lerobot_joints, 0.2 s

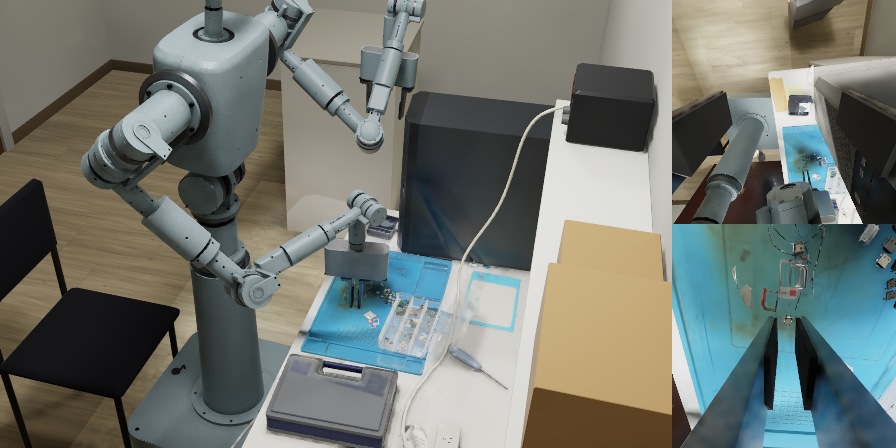R joints 139 -100 -142 -69 28 103 -47, 346 12 6, 0 0 -100, 98 19 0, 13. L joints 27 103 48 120 -103 138 -1, 267 484 313, -3 -2 -100, 100 -3 -3, 88. Camera 836 -1473 1315, -28 77 -56, 94 34 0
{"right_j1.pos": 138.6, "right_j2.pos": -99.9, "right_j3.pos": -142.0, "right_j4.pos": -69.0, "right_j5.pos": 28.2, "right_j6.pos": 102.8, "right_j7.pos": -47.0, "right_grip.pos": 15, "left_j1.pos": 26.7, "left_j2.pos": 103.1, "left_j3.pos": 48.3, "left_j4.pos": 119.5, "left_j5.pos": -103.5, "left_j6.pos": 138.4, "left_j7.pos": -0.8, "left_grip.pos": 100}

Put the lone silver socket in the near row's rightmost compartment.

{"right_j1.pos": 138.6, "right_j2.pos": -99.9, "right_j3.pos": -142.0, "right_j4.pos": -69.0, "right_j5.pos": 28.2, "right_j6.pos": 102.8, "right_j7.pos": -47.0, "right_grip.pos": 15, "left_j1.pos": 26.7, "left_j2.pos": 103.1, "left_j3.pos": 48.3, "left_j4.pos": 119.5, "left_j5.pos": -103.5, "left_j6.pos": 138.4, "left_j7.pos": -0.8, "left_grip.pos": 100}
